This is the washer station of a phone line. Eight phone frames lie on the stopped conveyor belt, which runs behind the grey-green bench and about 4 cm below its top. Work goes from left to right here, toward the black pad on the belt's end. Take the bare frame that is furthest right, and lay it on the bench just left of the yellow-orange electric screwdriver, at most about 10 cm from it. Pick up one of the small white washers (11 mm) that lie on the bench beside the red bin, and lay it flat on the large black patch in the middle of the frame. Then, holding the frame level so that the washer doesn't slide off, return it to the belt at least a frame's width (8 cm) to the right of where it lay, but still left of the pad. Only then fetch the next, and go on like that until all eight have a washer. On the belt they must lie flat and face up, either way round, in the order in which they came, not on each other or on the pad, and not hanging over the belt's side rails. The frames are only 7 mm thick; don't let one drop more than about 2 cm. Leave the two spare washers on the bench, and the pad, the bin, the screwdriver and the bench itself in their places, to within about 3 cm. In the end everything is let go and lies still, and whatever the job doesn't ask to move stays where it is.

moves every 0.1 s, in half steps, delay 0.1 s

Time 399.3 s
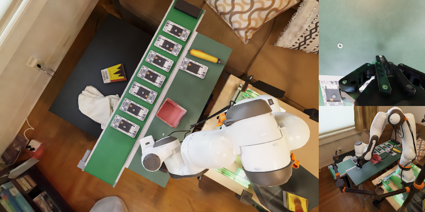C584 R496772216499600501459500409010e569620240

R560402585
R570424591
R562450566
R563462564
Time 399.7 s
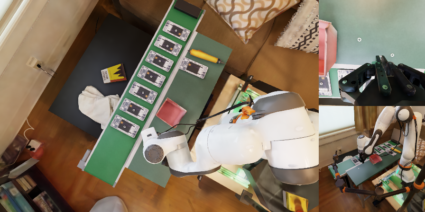C584 R499759227499600501458500409010e582613243

R562468568
R565470580
R553474566
R555474571
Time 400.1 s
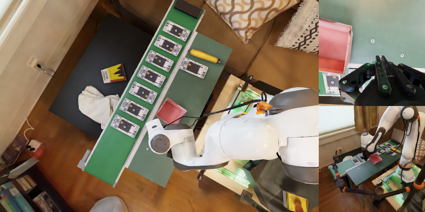C584 R505756236499600501459501409010e589610245

R557476572
R561476583
R552478565
R553480568
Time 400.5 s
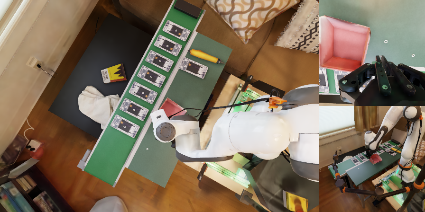C584 R510755247499600501459501409010e595609246

R556482570
R560484580
R552484563
R552486565
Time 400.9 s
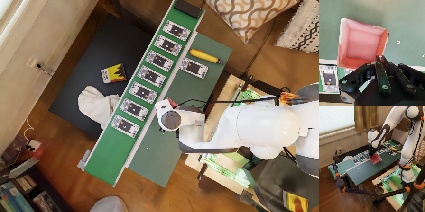C584 R515754258500600502459501409010e599608247

R553488568
R557490577
R549490562
R550490564
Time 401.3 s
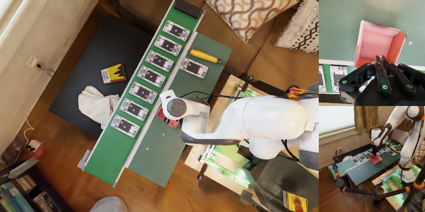C584 R520754268500600501458501409010e603607249

R549492566
R554494579
R546494563
R546496567
